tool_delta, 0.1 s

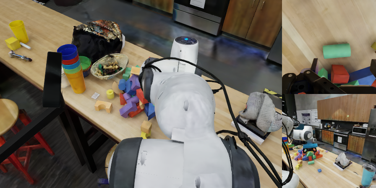R 131 730 591, 0 100 -2, -95 -1 -32, 88. Camera 860, -1 73 69, 100 2 0

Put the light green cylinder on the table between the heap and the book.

R481500542501498487500
